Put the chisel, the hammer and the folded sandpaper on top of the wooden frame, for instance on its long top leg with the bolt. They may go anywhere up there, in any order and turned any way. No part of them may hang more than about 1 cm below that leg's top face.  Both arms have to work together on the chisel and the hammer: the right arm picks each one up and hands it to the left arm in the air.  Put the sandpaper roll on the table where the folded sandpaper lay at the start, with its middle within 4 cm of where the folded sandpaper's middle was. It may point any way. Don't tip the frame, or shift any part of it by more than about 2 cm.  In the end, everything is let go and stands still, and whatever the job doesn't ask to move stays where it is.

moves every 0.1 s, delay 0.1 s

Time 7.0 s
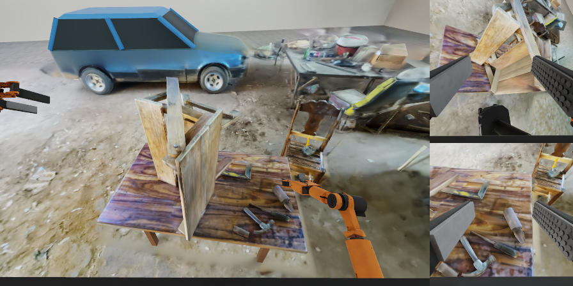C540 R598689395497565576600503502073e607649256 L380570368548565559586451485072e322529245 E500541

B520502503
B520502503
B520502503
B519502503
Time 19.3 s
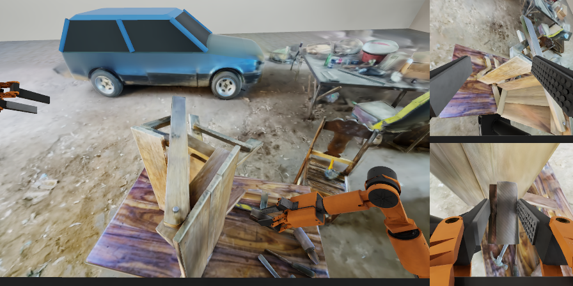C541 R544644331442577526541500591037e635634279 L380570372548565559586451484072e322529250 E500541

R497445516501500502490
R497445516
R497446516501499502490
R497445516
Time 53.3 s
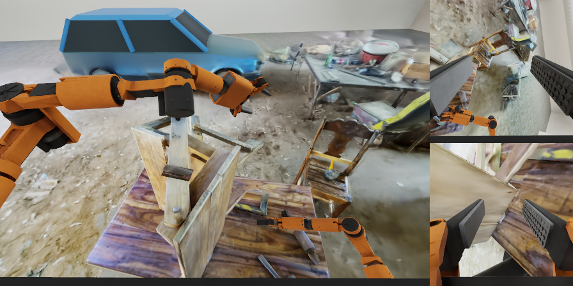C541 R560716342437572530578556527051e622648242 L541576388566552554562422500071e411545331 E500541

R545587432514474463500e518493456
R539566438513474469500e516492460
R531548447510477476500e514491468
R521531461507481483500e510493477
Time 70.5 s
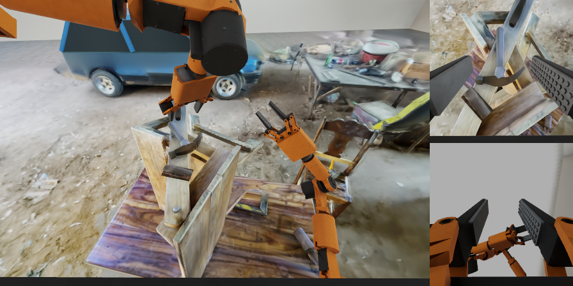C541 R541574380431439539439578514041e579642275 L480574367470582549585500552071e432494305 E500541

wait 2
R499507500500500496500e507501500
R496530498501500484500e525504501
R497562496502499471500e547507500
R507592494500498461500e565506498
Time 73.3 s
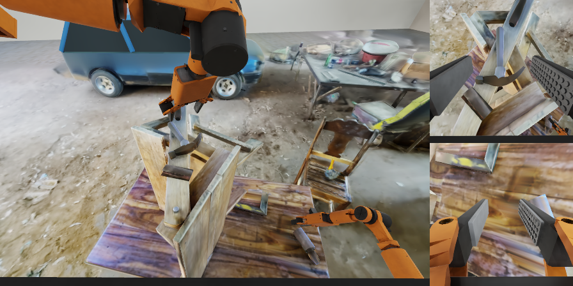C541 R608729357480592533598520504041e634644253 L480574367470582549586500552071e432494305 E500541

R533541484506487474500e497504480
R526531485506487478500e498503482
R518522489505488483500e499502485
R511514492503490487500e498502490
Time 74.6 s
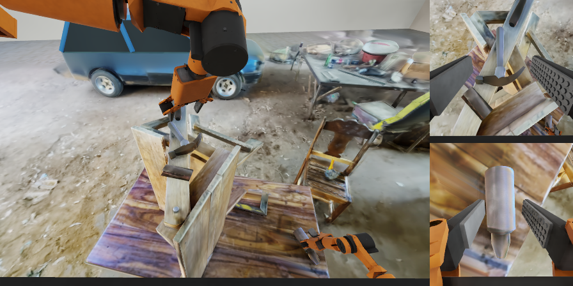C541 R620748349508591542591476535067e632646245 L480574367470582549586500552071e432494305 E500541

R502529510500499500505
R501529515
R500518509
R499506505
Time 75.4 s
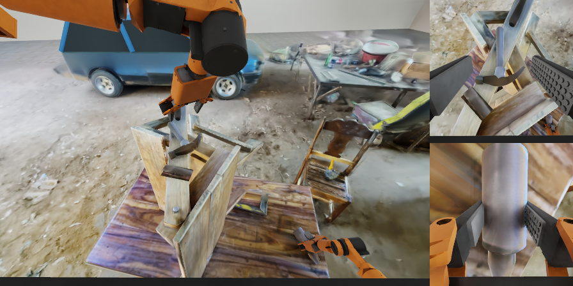C541 R622759352508591542590476535042e629646251 L480574367470582549586500552071e432494305 E500541

R500500500500500500493
R499500500500500500493
hold
R500490500
R500481500
R493473496
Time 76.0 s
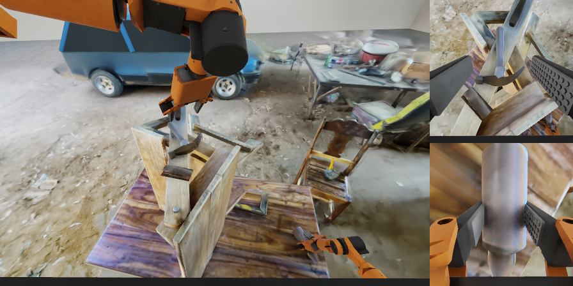C541 R621755353507590542590476536042e629646249 L480574367470582549586500552071e432494305 E500541

R486467491
R481467487
R479469486
R475471484
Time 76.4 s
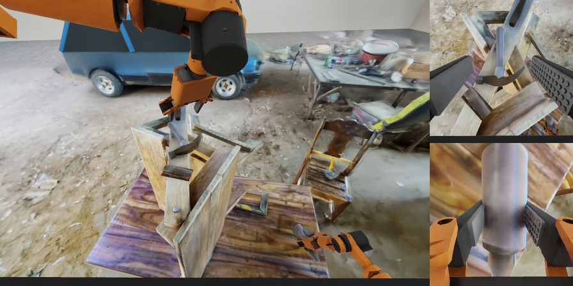C541 R613741348507591542590476536042e631646243 L480574367470582549586500552071e432494305 E500541

R472472483
R483485489
R495497497
hold
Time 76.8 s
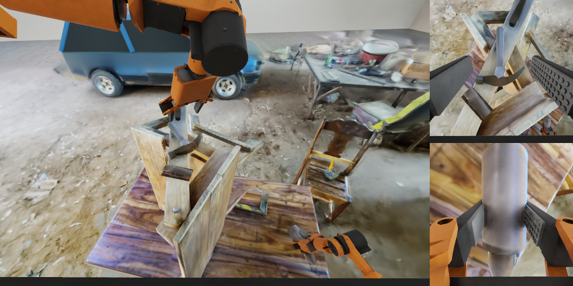C541 R606734344507591542590476536042e628647238 L480574367470582549586500552071e432494305 E500541

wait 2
R484510491500497499490e489504494
R443533469499488499490e464510478
R393553440498478499490e436513460
R363551420499473501490e422508449
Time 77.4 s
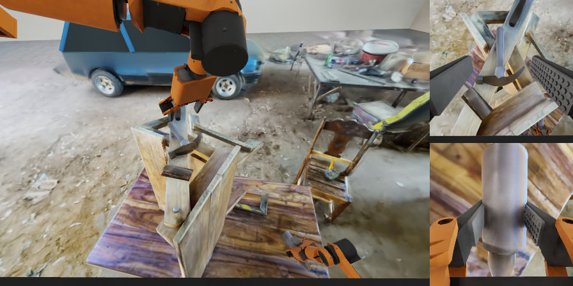C541 R585747332503591542582474551042e617649231 L480574367470582549586500552071e432494305 E500541

R414525449499484502490e453502468
R427513457500487502490e460497474
R433509463501487501490e462496476
R457504474500494502490e478497486
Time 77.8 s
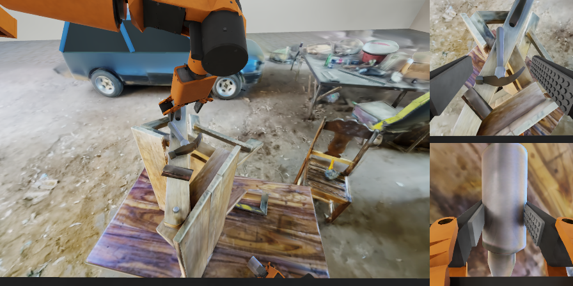C541 R546756308490591540567477570042e599650219 L480574367470582549586500552071e433494305 E500541

R492500496
hold
hold
hold
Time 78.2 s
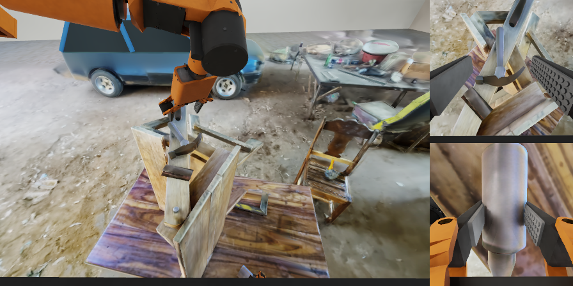C541 R545757308490591541567476570042e594650216 L480574367470582549586500552071e433494305 E500541

R500505500
R500510500499500500490
R501508501
R500505501
R500503500500500500531
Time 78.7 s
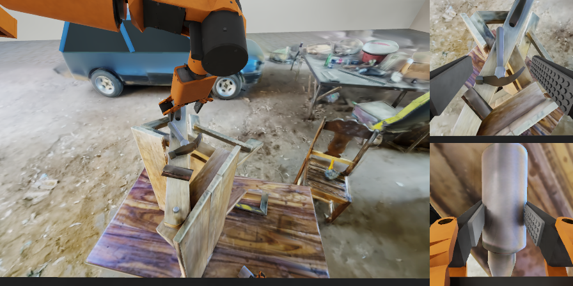C541 R546759309490591541567476570042e594650217 L480574367470582549586500552071e433494305 E500541

R499500500500500500531
R500500500500500500524
R500500500500499500507
hold
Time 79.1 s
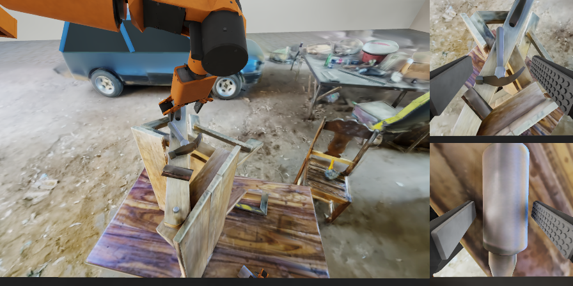C541 R545759309490591540567476570071e594650217 L480574367470582549586500552071e432494305 E500541

hold
hold
R502480492
R504461484
R505455479
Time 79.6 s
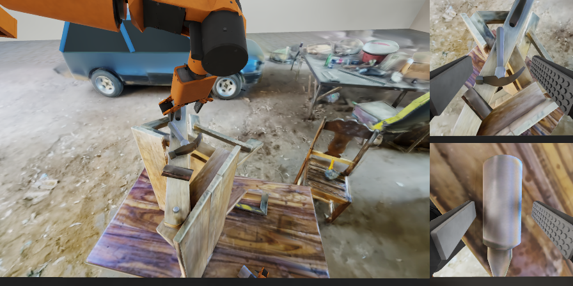C541 R545751306489591541566476571071e596649213 L480574367470582549586500552071e433494305 E500541

R505454480
R505454482
R505454482
R503474489
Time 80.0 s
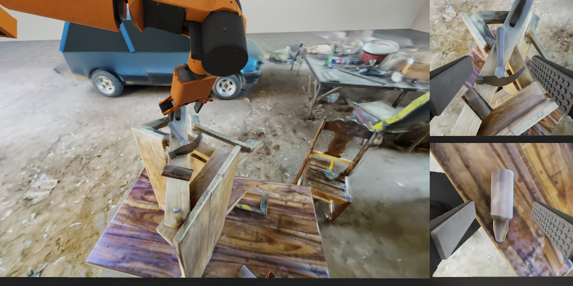C541 R547730299489591541566476571071e599645202 L480574367470582549586500552071e433494305 E500541

R501495496
hold
hold
hold
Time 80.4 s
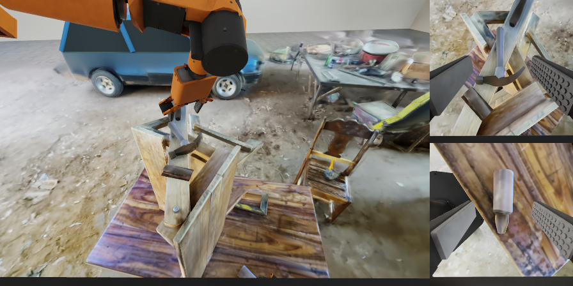C541 R547729297489591540566477571071e599644200 L480574367470582549586500552071e433494305 E500541

hold
hold
hold
hold
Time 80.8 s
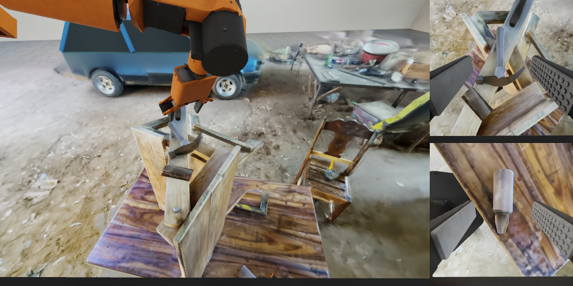C541 R547729297489591540566477571071e599644200 L480574367470582549586500552071e433494305 E500541

hold
hold
hold
hold
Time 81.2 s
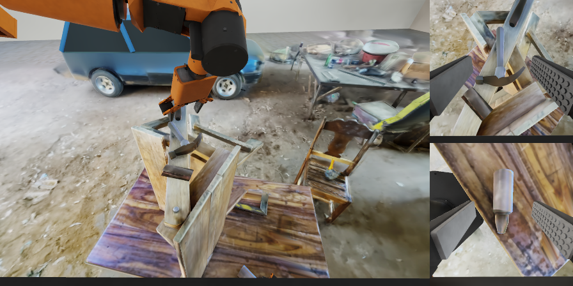C541 R547729297489591540566477571071e599644200 L480574367470582549586500552071e433494305 E500541

hold
hold
hold
hold
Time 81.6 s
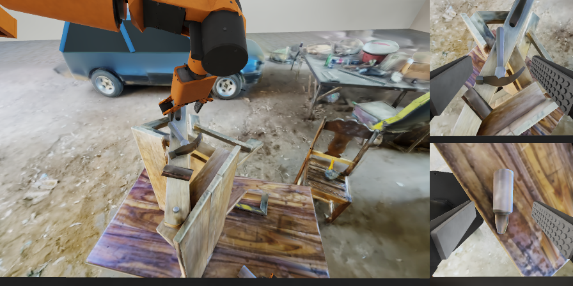C541 R547729297489591540566477571071e599644200 L480574367470582549586500552071e433494305 E500541

done
